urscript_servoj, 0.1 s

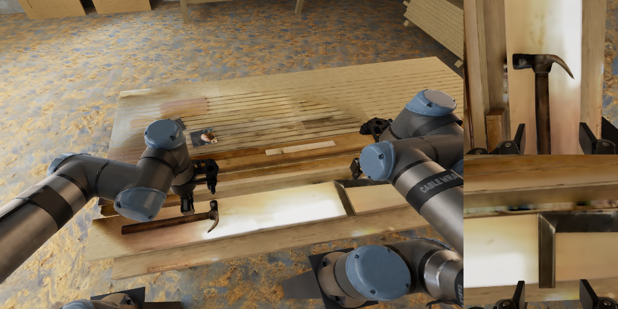R joints -91 -62 -134 -75 90 2, 269 -487 169, -3 0 -100, -6 -100 0, 56. L joints -112 -77 -126 -70 89 68, 273 88 164, -7 0 -100, -100 1 7, 56. Camera 1 -2 803, 55 -9 -83, -16 -99 -1
servoj([-1.5844, -1.0864, -2.3464, -1.3092, 1.5718, 0.0426]) # right
rq_move(92) # right
servoj([-1.9542, -1.3518, -2.1943, -1.2279, 1.5461, 1.1900]) # left
rq_move(92) # left

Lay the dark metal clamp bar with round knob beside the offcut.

rq_move(93) # right
servoj([-1.9542, -1.3561, -2.1987, -1.2212, 1.5460, 1.1899]) # left
rq_move(91) # left
